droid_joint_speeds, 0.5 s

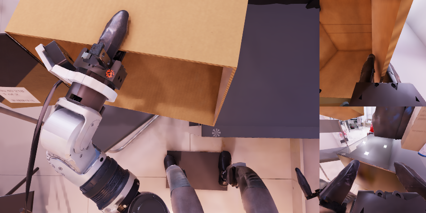R joints 6 -15 -19 56 16 -52 56, 196 -225 101, 90 36 -25, 38 -93 0, 79. L joints -91 49 65 68 -86 58 57, 445 273 518, 92 -38 -12, 16 8 98, 8. Camera 299 208 846, 9 4 -100, 3 -100 -3

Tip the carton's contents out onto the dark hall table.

[0.00, 0.00, 0.00, 0.00, 0.00, 0.00, 0.00, 0.00, 0.34, -0.36, 0.19, -0.06, -0.09, -0.20, -0.35, 1.00]
